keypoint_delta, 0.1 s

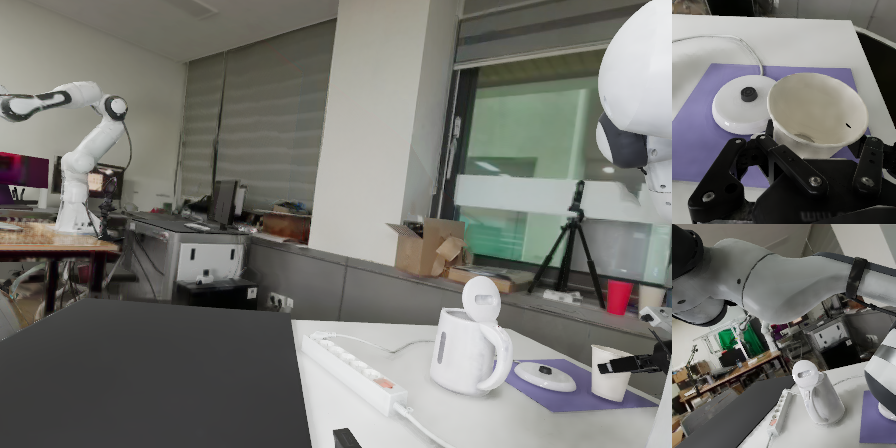R 690 288 873, -34 53 78, 93 3 38, 77. Camera 357, 0 4 100, 99 -13 0

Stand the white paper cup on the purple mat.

R504511501502498504502492505
